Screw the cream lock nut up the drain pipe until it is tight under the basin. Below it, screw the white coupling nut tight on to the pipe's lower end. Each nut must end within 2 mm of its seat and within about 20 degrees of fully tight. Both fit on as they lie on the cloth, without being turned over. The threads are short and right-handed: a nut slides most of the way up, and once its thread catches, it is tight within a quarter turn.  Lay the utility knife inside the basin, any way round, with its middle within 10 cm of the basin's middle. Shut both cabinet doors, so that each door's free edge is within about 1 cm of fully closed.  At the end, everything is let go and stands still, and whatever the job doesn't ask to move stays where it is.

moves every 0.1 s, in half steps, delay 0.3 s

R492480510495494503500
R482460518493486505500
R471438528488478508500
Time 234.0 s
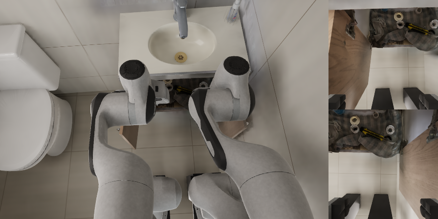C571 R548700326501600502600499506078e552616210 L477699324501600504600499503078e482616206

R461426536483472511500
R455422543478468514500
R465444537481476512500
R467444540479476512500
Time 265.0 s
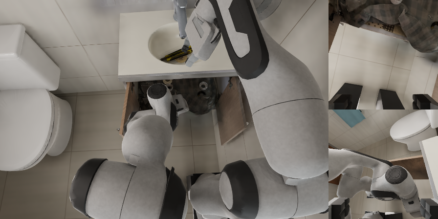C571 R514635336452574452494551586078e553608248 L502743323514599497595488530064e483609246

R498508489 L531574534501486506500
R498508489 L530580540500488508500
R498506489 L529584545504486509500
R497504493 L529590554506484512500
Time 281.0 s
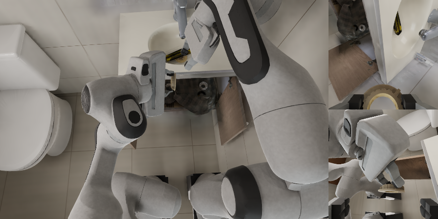C571 R513636335452574452494551586078e554608246 L505655329573552545501433575039e462631187

L495478497
L495484497
L495484495
L495484495
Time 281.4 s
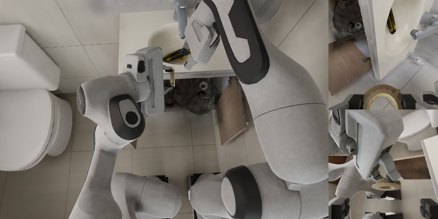C571 R513636335452574452494551586078e554608246 L504651329573550547497433575039e462631186

L495484495
L497486495
L499492496
L499496496
hold
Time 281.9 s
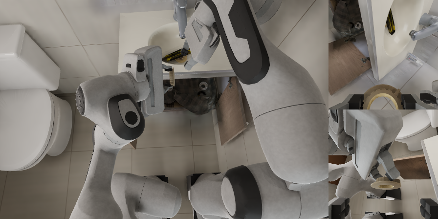C571 R513636335452574452494551586078e554608246 L504649329572550548496434575039e463631186

hold
hold
hold
R491512494
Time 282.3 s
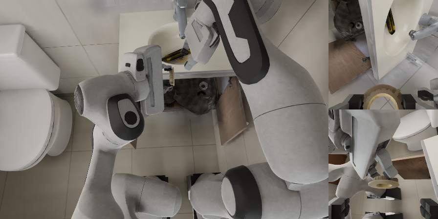C571 R513636335452574452494551586078e554608246 L504649329572550548496434575039e465631186

R483522486500502502500
R470536477
R465544474
R463544473504506501500
R466540476504506501500
R475528482504506499500
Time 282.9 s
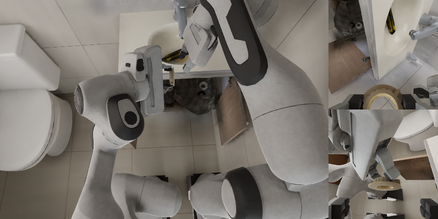C571 R511639333452573451493553585078e554608245 L504649328572550547496434575039e465631186

R481524485504506499500
R482522490506506499500
R481522492506506499500
R479522491504504499500
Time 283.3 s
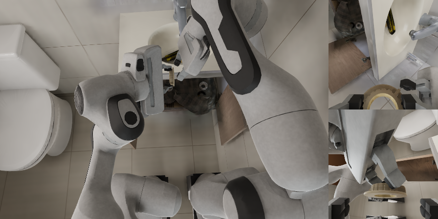C571 R508644329452572450493554584078e554608241 L504649328572550547496434575039e465631186

R481522492504504499500
R481520492504504499500
R481520494504504499500
R484514496506504499500
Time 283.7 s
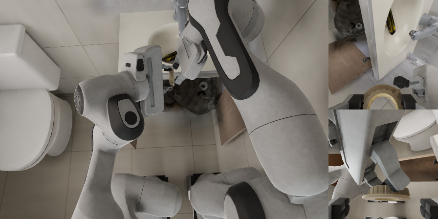C571 R506646328451572451494553584078e555609239 L504649328572551547496434575039e465631186

R486510499506504499500
R488508499506504499500
R489506502504504499500
R489506502504504499500
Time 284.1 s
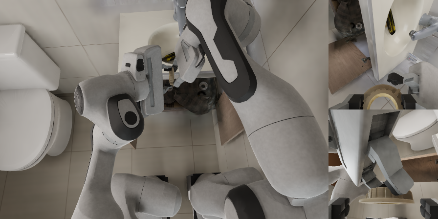C571 R505647327451572451494553584078e555609238 L503649329572551547496434575039e465631186

R489506502
R492504500
hold
hold
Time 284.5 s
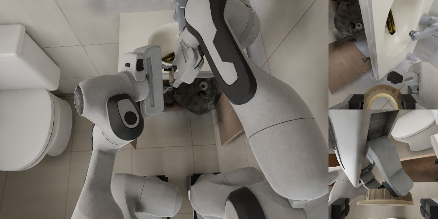C571 R505648327451573452495552585078e555609237 L503649329572551548496434575039e465631186

hold
hold
hold
hold
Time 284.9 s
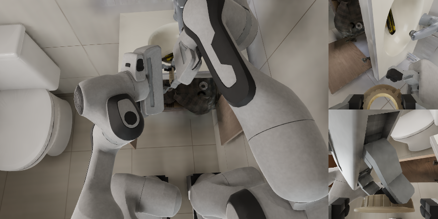C571 R504648327451573453496552586078e555609237 L504649328572550547496434575039e464632186

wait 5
R502500500500500500460
R502500500500500500460
R502500500500500500460
R502500502500500500460
R502500502500500500460
R502500502500500500460
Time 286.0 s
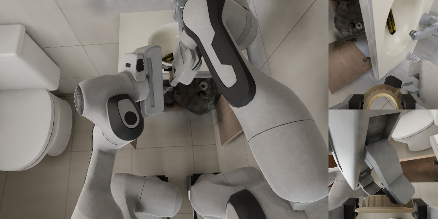C571 R504648326451573453496552586057e555609237 L504649328572550547496434575039e464632186

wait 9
L500500500500500500514
L500500500500500500514
L500500500500500500511
hold
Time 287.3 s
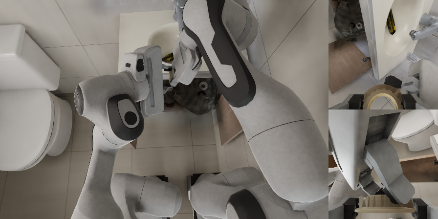C571 R504648326451573453496552586057e555609237 L504649328572550547496434575042e464632186

R496500499
R495500497
R497500497
R496500499
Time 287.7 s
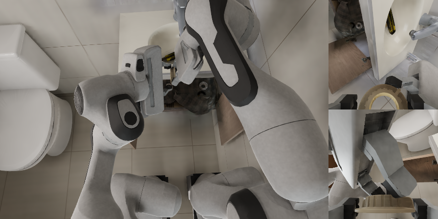C571 R505648327450573453496552585057e556609237 L504649328572550547496434575054e464632185

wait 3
L484488490
L468478480
L443466469502500498500
L424458463506500499500
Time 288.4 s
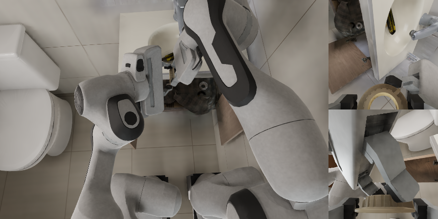C571 R504648327451573453496552585057e555609237 L503649328572551547496434575054e464632185

L413454460508500500500
L407464467512502501505
L403474476518504502505
L401484484522506501500
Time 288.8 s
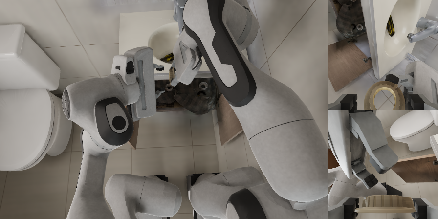C571 R504648327451573453495552585057e555609237 L496646325573550548496434575054e464635182

L428490492518506502500
L428492492518508502508
L424490493520508504508
L408490492523508505505
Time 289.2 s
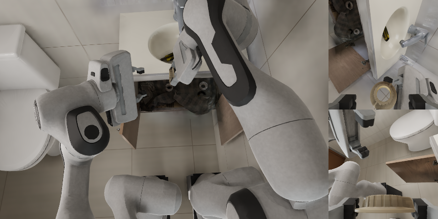C571 R504648327451573453496552585057e555609237 L481643321574544551495428569056e463640178

L428488494520506504500
R510516482497494497490 L424488493520506504505
R516532467491488494490 L422488493520506504505
R524550446486480491490 L428490494520506504506
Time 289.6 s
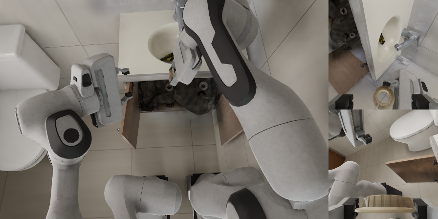C571 R504648327451573453496552585057e555609237 L471643320575540553497423564062e461641178

R530564429480476487490 L437490496516506504500
R532572421478472487490 L451490497513506505500e495486511
R523554435483480492490 L469488501509506504500
R523552433483478492490 L477490503507506506500
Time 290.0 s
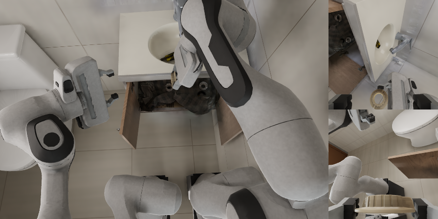C571 R506652324456574448493555584057e555609237 L461643319575536555497418557066e459642178

R526554428482476490490 L478492505507504506500
R530560421480474487490 L478492505505504505500
R529564414478472487490 L482492506505504505500
R530568410478470487490 L485492505503504505500
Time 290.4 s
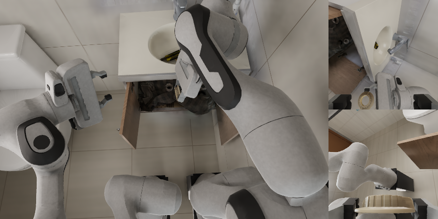C571 R510662315468571437488563577057e555609237 L457642318576534556498416554066e458643177

R530566412478470487490 L488492506503504505500
R530566412478470487490 L490492506503504505500
R532564411478470487490 L490492506503504505500
R532562413478470487490 L490492506503504505500
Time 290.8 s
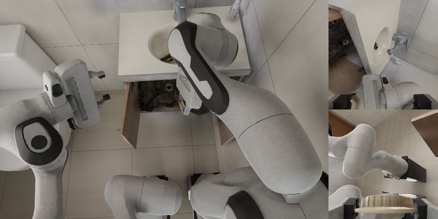C571 R514670307481566428484571569057e555609237 L456642318576533556498415553066e458642178

R532562413478470487490 L490494506
R532564413476470487490 L493496505
R531562415476470487490 L495498503
R533564417476468487490
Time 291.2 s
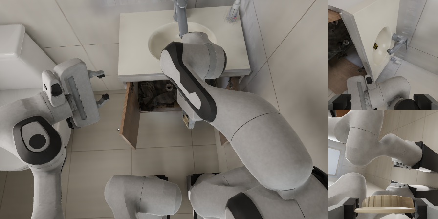C571 R519680297497560420481578559057e554609237 L455642318576534555500415552066e458642178

R534566420474468486490
R533560427476470487490
R534564432473468484490
R535570436471466483490
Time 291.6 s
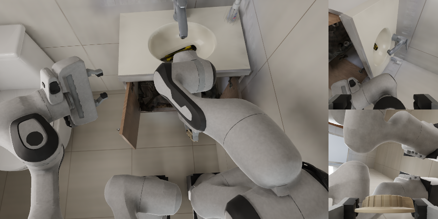C571 R523689287512551415480585548057e554609238 L454641319576535555501415552066e458640180

R527556451476472487490
R528560459474470486490
R530564466472466486490
R532568474467462482490
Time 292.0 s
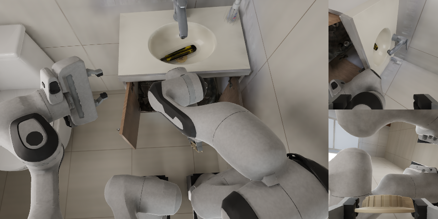C571 R528698278531537412481593532057e551608242 L454641319576535555501415552066e458640180

R533570481464460480490
R531566497462460479490
R530562511460460479490
R528554531458462478490
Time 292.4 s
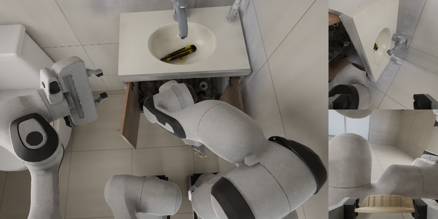C571 R532705275545524414484597519057e546609250 L454641319576535555501415552066e458640180

R522548548458462478490
R516540567456464478490
R511530578454464475490
R507518590454466475490
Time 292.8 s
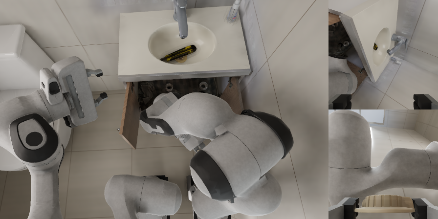C571 R538713276563504422492600499057e537613265 L454641319576534555501415552066e458640179

R505512597456468476490
R499508578466476480490
R497502579468478480490
R498498584468476480490
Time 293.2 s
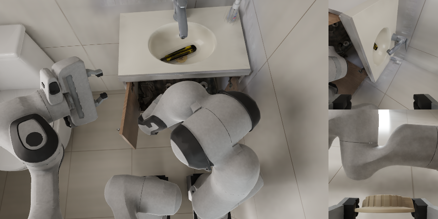C571 R542717290577482438505597477057e526622282 L454641319576534555501415552066e458640179

R498494582471478481490
R497494585469478481490
R496494589469478481490
R497494585469480481490
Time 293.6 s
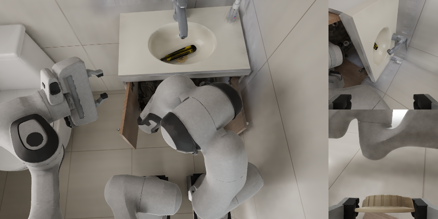C571 R543718302581468451515592465057e521630291 L455641318576534555501415552066e458641179

R494496589469480481490
R494496591468478478490
R494496581472480479490
R492498582470480479490
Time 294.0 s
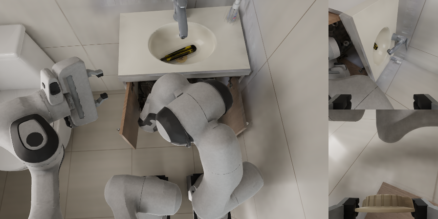C571 R544718314584458465524587456057e518635296 L455641318576534555501415552066e458641179

R489498588468478478490
R488498571474482480490
R484500572472480479490
R481500578468476477490
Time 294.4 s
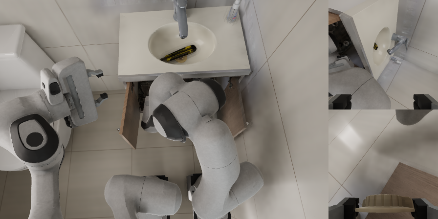C571 R544718327584448482537577448057e516641300 L455641318576534555501415552066e458641179

R475502583464470476490
R471504582465468474490
R465504572465468474490
R461504563463466471490
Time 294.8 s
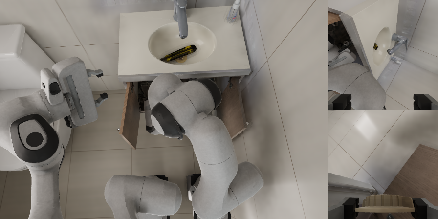C571 R542719340580441502549565443057e514646302 L455641318576534555501415552066e458641179

R457504554463464471490
R453506547463462473490
R452508542463462475490
R452510539463462475490
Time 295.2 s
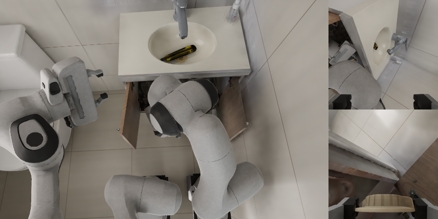C571 R537720354571435526565549442057e513649304 L455641318577534555501415552066e458641179

R453508537463462475490
R455506535463462475490
R455502535462462477490
R455498535462462477490
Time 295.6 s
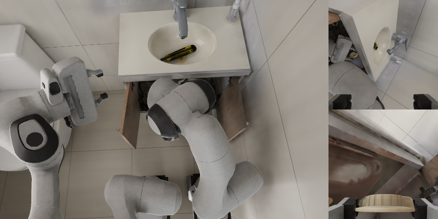C571 R529724362557435550581531450057e511649303 L455641318577534555501415552066e458641179

R454496539464462478490
R455494543464462478490
R471486547473470482490
R488478546483478486490
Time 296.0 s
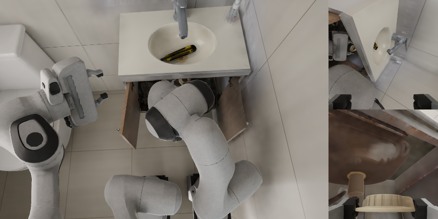C571 R520728371535442574593512465057e510647300 L455641318577534555501415552066e458641179

R499474543490484492490
R502478535493488494490
R502480529495490495490
R501482525497494495490
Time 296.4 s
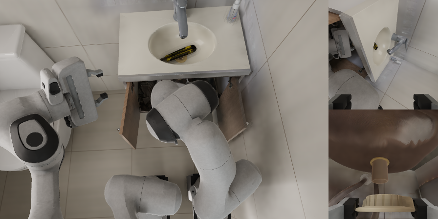C571 R516729378521448583597503477057e511643299 L455641318576534555501415552066e458641179

R501482523498496498490
R501482521498496498490
R501484521
R502484519
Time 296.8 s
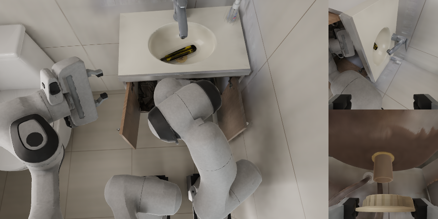C571 R516727383516449585598501482057e513642298 L455641319576534555501415552066e458641179

R504484519498496498490
R503486515
R504486511
R503488505
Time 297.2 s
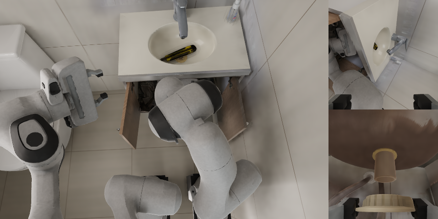C571 R516727385515449585599501483057e513642299 L455641319576534555501415552066e458641179

R503488503
R503490503
R503490503
R502488500
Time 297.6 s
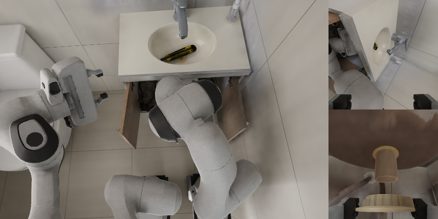C571 R516726387514449585599501484057e513642299 L455641319576534555501415552066e458641179

R500490500
R498492498
R499496496
R501500494
